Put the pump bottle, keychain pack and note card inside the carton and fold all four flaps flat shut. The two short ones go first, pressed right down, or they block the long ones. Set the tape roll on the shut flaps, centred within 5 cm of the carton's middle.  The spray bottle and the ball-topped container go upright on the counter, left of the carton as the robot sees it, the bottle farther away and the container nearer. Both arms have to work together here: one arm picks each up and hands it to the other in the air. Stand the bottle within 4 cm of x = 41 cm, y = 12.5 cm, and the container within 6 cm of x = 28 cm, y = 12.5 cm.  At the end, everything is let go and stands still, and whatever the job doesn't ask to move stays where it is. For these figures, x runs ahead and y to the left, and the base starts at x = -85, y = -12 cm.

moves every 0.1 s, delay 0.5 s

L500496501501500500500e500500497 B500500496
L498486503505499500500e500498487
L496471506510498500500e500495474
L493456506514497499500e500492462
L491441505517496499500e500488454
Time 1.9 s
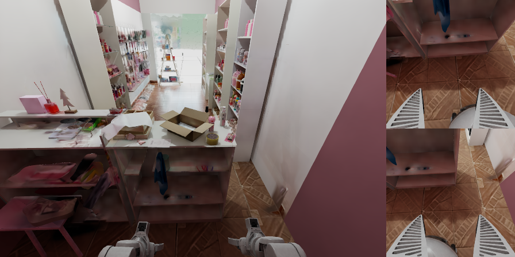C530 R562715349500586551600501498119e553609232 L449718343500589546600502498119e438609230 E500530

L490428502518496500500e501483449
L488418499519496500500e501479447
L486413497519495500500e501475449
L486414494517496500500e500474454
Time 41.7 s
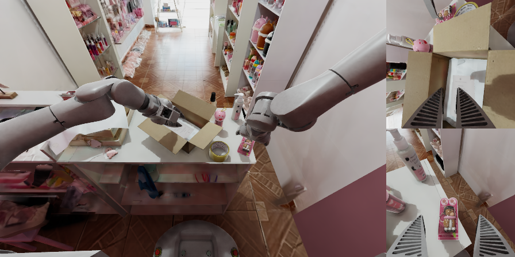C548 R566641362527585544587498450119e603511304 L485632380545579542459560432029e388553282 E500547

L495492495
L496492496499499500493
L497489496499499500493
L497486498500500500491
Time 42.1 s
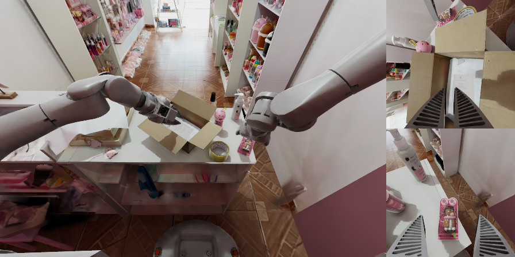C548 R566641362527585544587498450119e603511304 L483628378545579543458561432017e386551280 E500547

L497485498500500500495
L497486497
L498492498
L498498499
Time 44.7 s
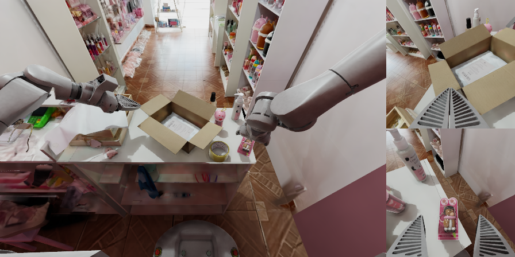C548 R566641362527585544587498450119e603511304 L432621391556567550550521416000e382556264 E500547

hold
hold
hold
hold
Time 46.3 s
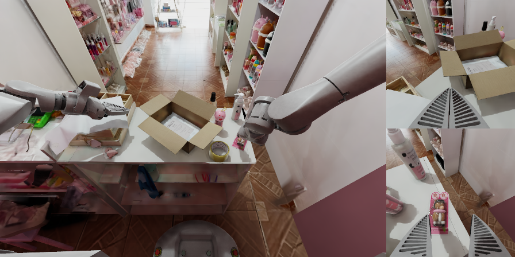C548 R566646363526586544587499450090e604517305 L422625389557563552564506423000e382559260 E500547

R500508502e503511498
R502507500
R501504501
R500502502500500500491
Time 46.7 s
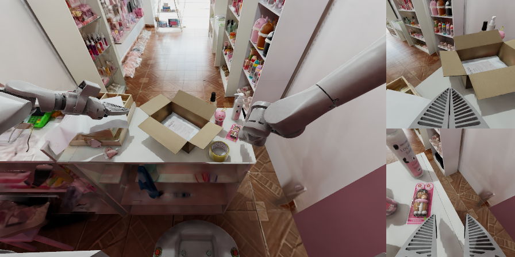C548 R567651365527586544587499450063e603521306 L422625389557563552564506423000e382559260 E500547

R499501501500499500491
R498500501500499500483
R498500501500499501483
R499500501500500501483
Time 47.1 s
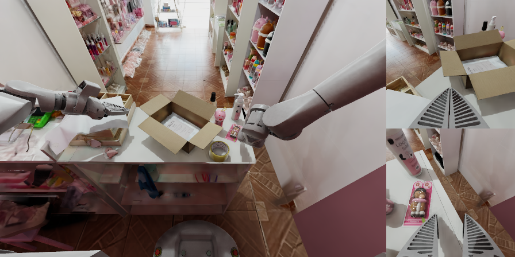C548 R567654365527586544587498450059e604524306 L422625389557563552564506423000e382559260 E500547

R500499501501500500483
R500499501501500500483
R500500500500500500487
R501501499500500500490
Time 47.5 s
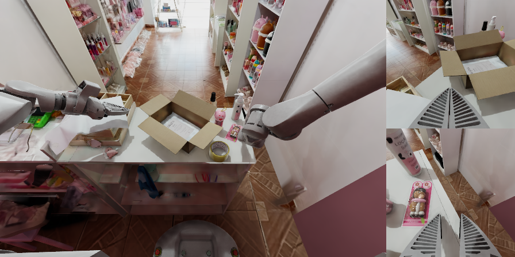C548 R567655366527586544587498450037e603524306 L422625389557563552564506423000e382559260 E500547

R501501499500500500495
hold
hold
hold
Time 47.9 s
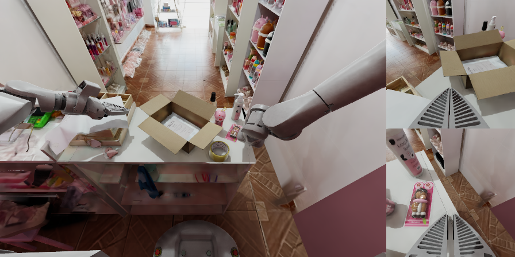C548 R567654366526586544587499451009e604525306 L422625389557563552564506423000e382559260 E500547

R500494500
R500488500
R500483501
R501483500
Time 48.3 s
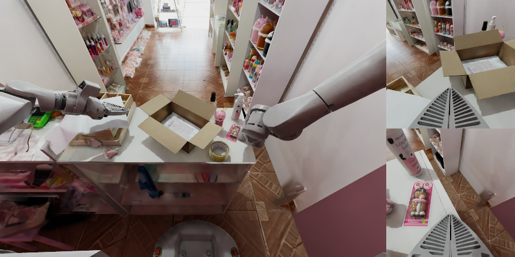C548 R567655366526586544587499450000e604524305 L422625389557563552564506423000e382559260 E500547

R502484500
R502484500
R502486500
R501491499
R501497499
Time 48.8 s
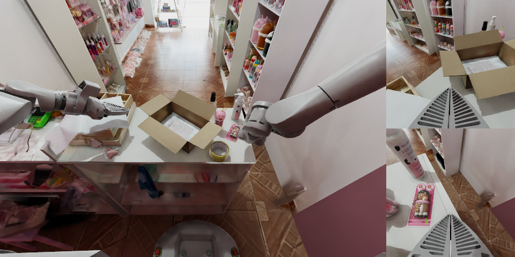C548 R567650366526586545587500451000e605522305 L422625389557563552564506423000e382559260 E500547

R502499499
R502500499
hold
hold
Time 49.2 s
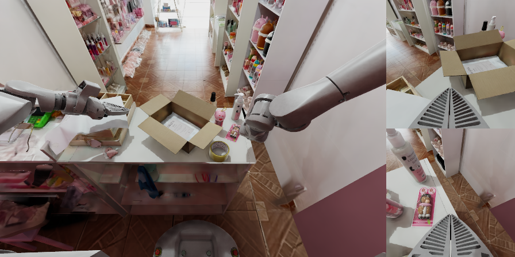C548 R567645366526586545587500451000e606518303 L422625389557563552564506423000e382559260 E500547

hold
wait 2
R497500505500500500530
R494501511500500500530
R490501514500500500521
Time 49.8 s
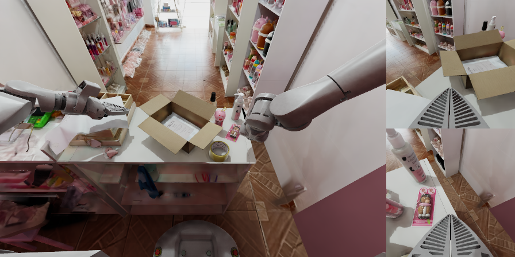C548 R567645366526586545587499451000e606518303 L422625389557563552564506423000e382559260 E500547

R490503511
R490504511
R490504511
R490503512
R491503511
R491503511500500500530
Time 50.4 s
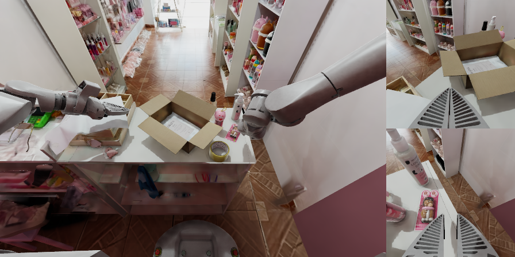C548 R565644370527586544587499450028e604518305 L422625389557563552564506423000e382559260 E500547

R490504511500500500530
R490504511499500500517e494512504
R490504511e495512504
R491504512
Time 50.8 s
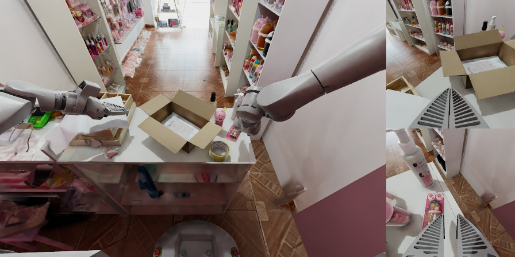C548 R562645375527586544587499450028e601520307 L422625389557563552564506423000e382559260 E500547

R490504512
R490503511
R491503510
R494508507
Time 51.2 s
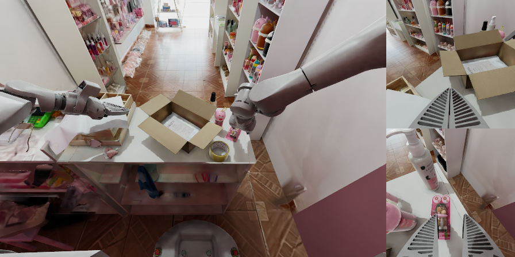C548 R559646380527586544586498450057e598523309 L422625389557563552564506423000e382559260 E500547

R497514503
R497517501e499517500
R498515502e500516499
R500512500
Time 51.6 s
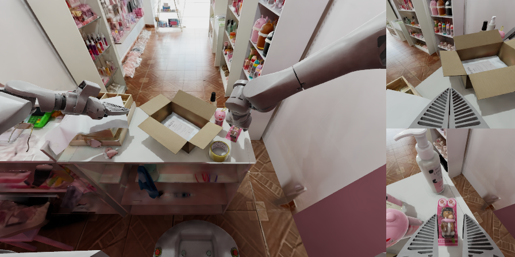C548 R557647385527586544586498450058e595526311 L422625389557563552564506423000e382559260 E500547

R499509501
R497506502
R496505502
R496503502501500501491
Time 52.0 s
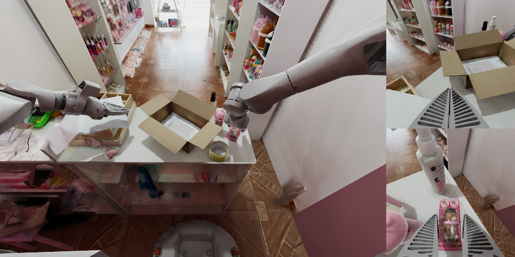C548 R556651387527586544586498450058e594529312 L422625389557563552564506423000e382559260 E500547

R496502501501500501491
R496500502501500501483
R495500502501499501483
R495500502501499501483
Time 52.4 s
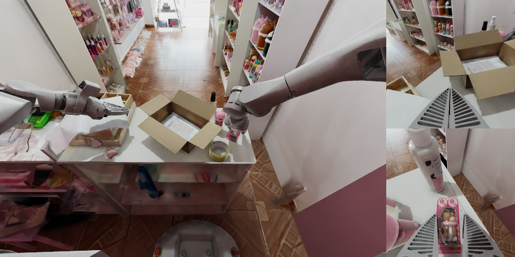C548 R557654387528586543586498449058e594532312 L422625389557563552564506423000e382559260 E500547

R496500501500499501483
R497500501500500500483
R498500500500500500484
R500500500500500500491
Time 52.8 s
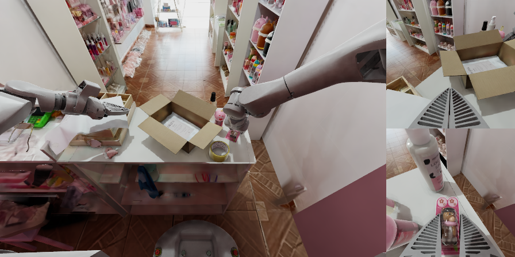C548 R557655387528586543586498449037e593532312 L422625389557563552564506423000e382559260 E500547

R501500500500500500491
R500494500500500500491
R500488500
R500483501
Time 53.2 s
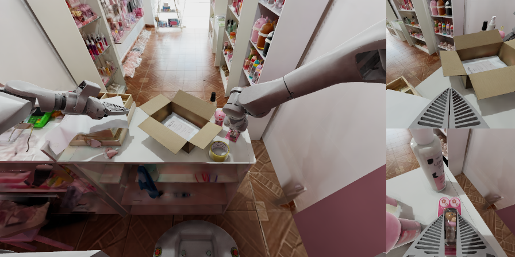C548 R556655387527586544586499449024e593533312 L422625389557563552564506423000e382559260 E500547

R500482501
R500483500
R500486500
R500486500
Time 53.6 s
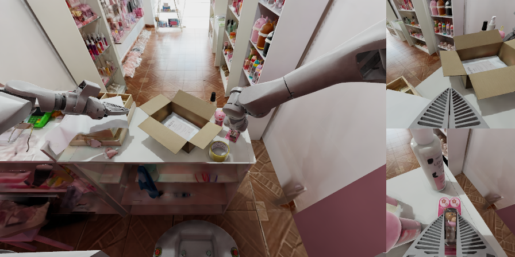C548 R556654387527586544586499449024e594532311 L422625389557563552564506423000e382559260 E500547

R500484500
R500483500
R500483500
R500483500
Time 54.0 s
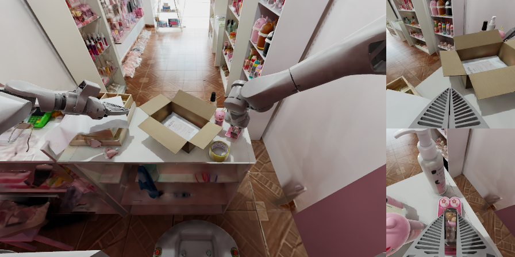C548 R556648387527586544586499449024e595528311 L422625389557563552564506423000e382559260 E500547

R500485501
R500485500
R500485499
R500483500
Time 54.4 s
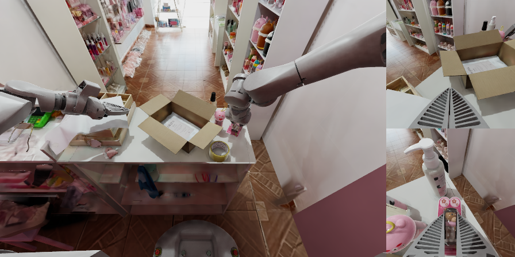C548 R556642387527586544586499449024e596525310 L422625389557563552564506423000e382559260 E500547

R500483500
R500483500
R500486500
R500492500
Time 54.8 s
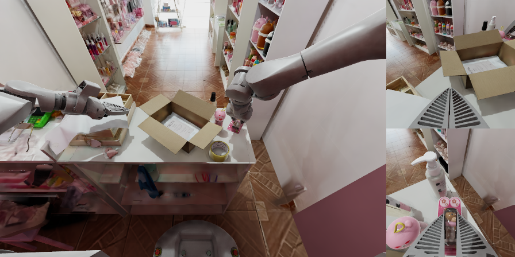C548 R556637387527586544586499449024e597521310 L422625389557563552564506423000e382559260 E500547

R500496500
R500498499
hold
hold
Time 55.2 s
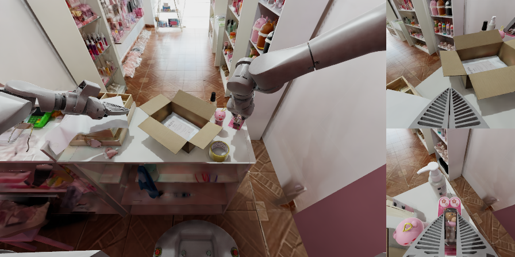C548 R556631387527586544586499449024e598518309 L422625389557563552564506423000e382559260 E500547

hold
hold
hold
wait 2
R494484502501494499490e502489497
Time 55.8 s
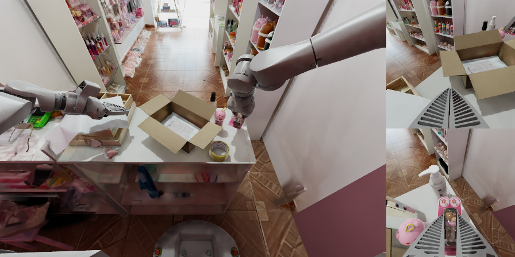C548 R556630387527586544586499449024e598517308 L422625389557563552564506423000e382559260 E500547

R482448504503480495490e506464489
R477420504505470491490e509445479
R484428501505475491490e508452479
R494462501503488495490e504476488
R500489502501497498490
R502499502
R502500502
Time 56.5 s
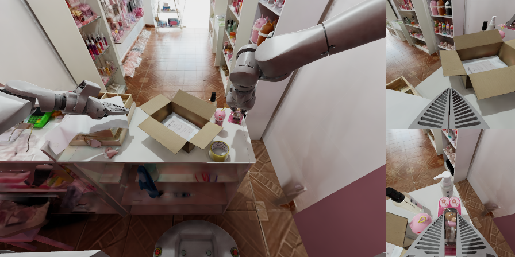C548 R550614387521583551595494471024e600509305 L422625389557563552564506423000e382559260 E500547

R501500502
R501500502
R502500501
hold
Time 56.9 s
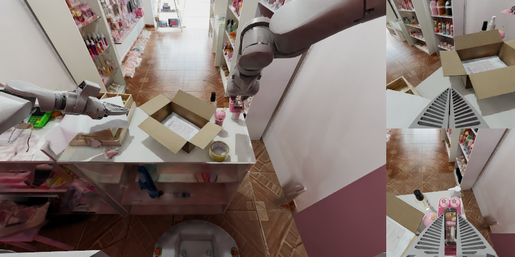C548 R548604387519581555598490481024e601500301 L422625389557563552564506423000e382559260 E500547

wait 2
R491500506501496500490e497500502
R464498518504485500490e489500507
R429499525506471499490e479501514
R402505519505460498490e469503519
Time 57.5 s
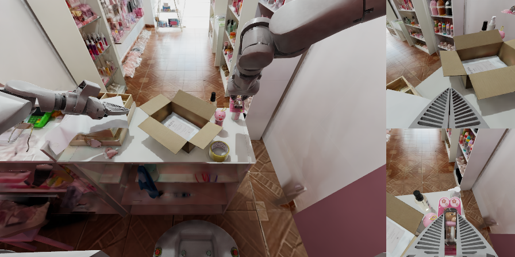C548 R548604387519581555598490481024e601499302 L422625389557563552564506423000e382559260 E500547

R391514503503455495490e463505521
R397524484500455493490e460507520
R414531470498459491490e462508517
R439530467497468491490e468508513
R464521475497481494490e479506508
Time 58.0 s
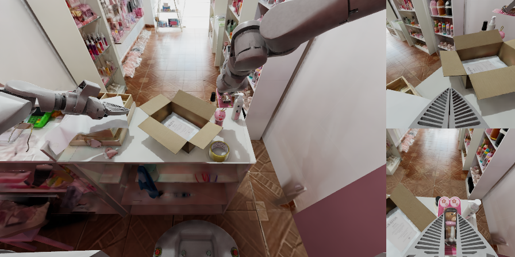C548 R529602396503577564599489508024e596500305 L422625389557563552564506423000e382559260 E500547

R485511487498492497490e490503504
R495504495
R497501497
R497501498
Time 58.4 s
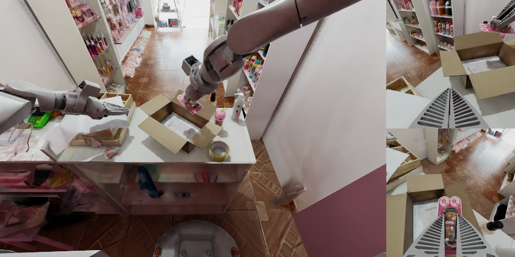C548 R491610391473577558576480561024e583501312 L422625389557563552564506423000e382559260 E500547

R497501498
R498501498
hold
hold
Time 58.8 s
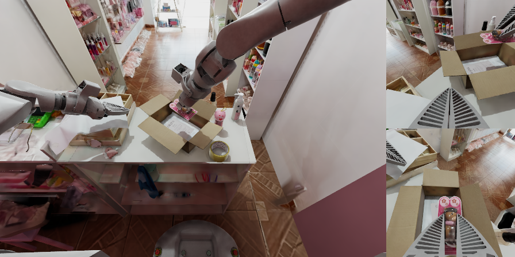C548 R486614387470579554568478570024e578502313 L422625389557563552564506423000e382559260 E500547

hold
hold
hold
R499505502
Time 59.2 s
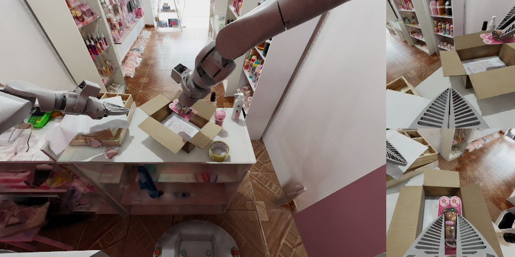C548 R485614386470579553568478570024e578503313 L422625389557563552564506423000e382559260 E500547

R498511505
R497514506
R497515507
R498515507
R498515507
R499511505
R499511505
R498513507
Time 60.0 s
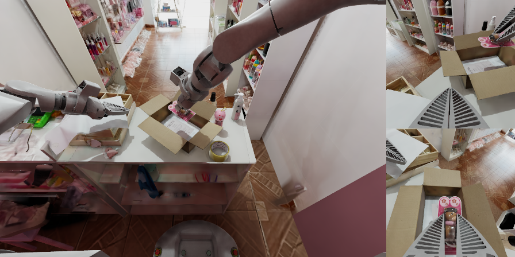C548 R483618388470579553567479571024e576505315 L422625389557563552564506423000e382559260 E500547

R498515507
R498515507
R498515507
R498515507
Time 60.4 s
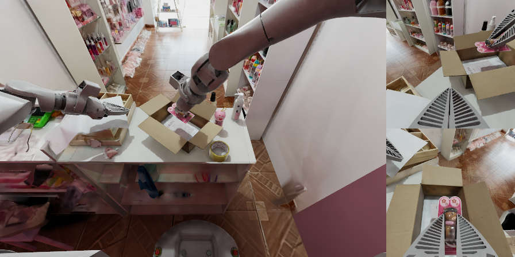C548 R482622390470579553567479571024e574509316 L422625389557563552564506423000e382559260 E500547

R499511505
R499511505
R498513506
R498515507
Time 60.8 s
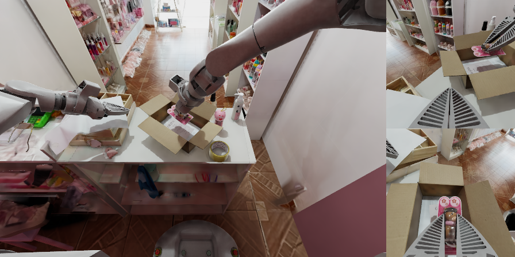C548 R481627392470579553567479571024e572513317 L422625389557563552564506423000e382559260 E500547

R498515507
R498515507
R498515506
R499511505
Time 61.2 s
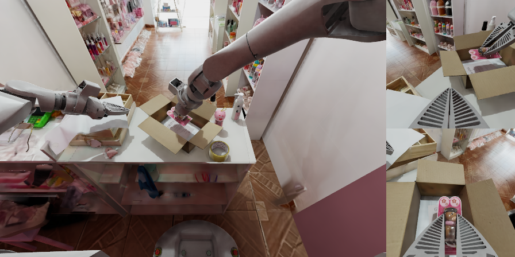C548 R480632394470579553567479571024e569517318 L422625389557563552564506423000e382559260 E500547

R499511505
R498513507
R498515507
R498515507
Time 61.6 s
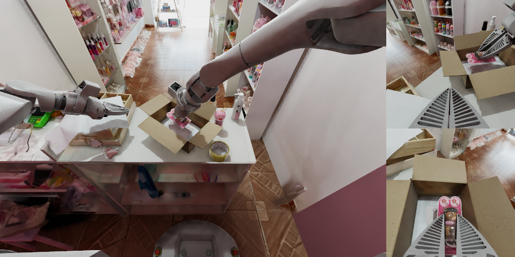C548 R478638396470579553568479571024e567522319 L422625389557563552564506423000e382559260 E500547

R498515506
R498515506
R498511505
R499508504
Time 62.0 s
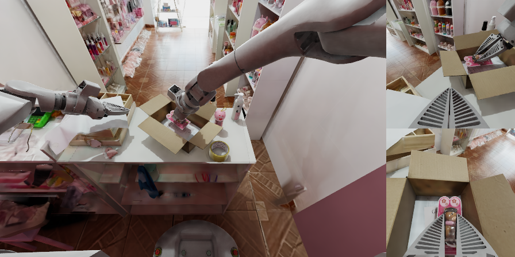C548 R477642399470579553568479571024e564527319 L422625389557563552564506423000e382559260 E500547

R500506504
R501506503
R502505503
R502504502500500500518
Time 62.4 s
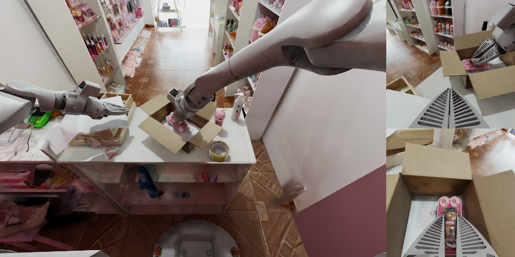C548 R476647400470579553568479571024e562531319 L422625389557563552564506423000e382559260 E500547

R503502501500500500518
R503501501500500500513
R503501502
R502500502
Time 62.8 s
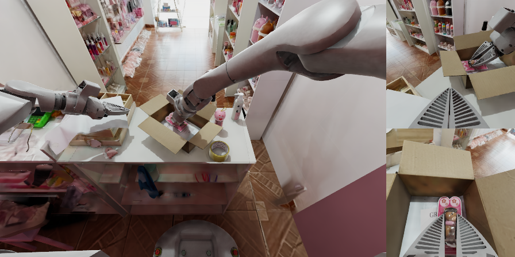C548 R475649401469579553568479571024e560533319 L422625389557563552564506423000e382559260 E500547

hold
hold
R502494499
R503489496
